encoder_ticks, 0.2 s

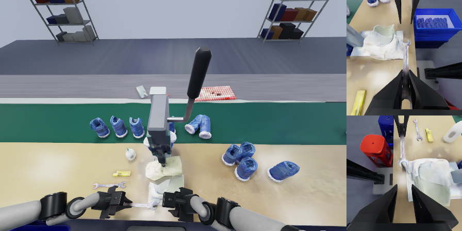R joints -69 67 -112 -104 29 -15 -22, 250 -141 92, 4 67 -74, 100 -5 1, 33. L joints -40 67 -83 -123 17 7 -23, 249 33 88, 0 -72 -69, -100 -1 1, 14. Camera 172 -161 739, 65 3 -76, 2 -100 -2
1268,2808,772,860,2372,1881,1799,33,1596,2811,1100,645,2247,2131,1783,14

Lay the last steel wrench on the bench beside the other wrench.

1259,2823,769,865,2367,1867,1781,35,1595,2863,1102,663,2240,2051,1758,0
